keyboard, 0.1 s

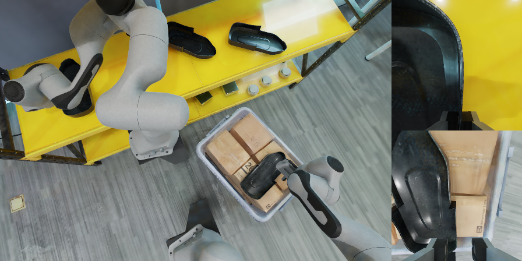R 458 973 -37, -22 94 -26, 67 -5 -74, 23. L -640 832 339, -16 95 27, -92 -4 -40, 2. Camera 906, 0 97 23, 100 0 0

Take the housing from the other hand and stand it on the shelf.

R> z3 L> d1 f7 w1 x2
